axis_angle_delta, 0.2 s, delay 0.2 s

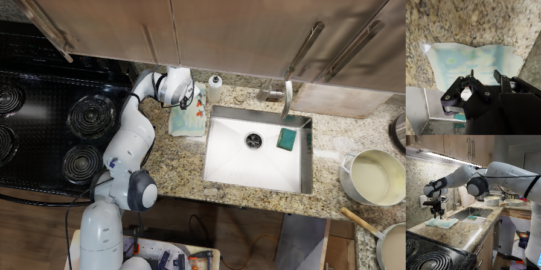R 790 -102 53, 0 0 -100, 99 14 0, 60. Camera 294 -253 1131, 30 3 -95, 12 -99 0

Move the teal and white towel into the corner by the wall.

position: -0.4 0.1 0.3; rotation: 0.58 0.80 -0.17 0.4; gripper: 6.0
